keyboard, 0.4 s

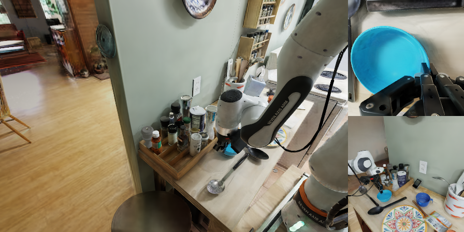R 235 601 587, 13 97 22, -75 24 -62, 5. Camera 644, 0 57 82, 100 0 0

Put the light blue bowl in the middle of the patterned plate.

> d31 r29 w22 e1 x4
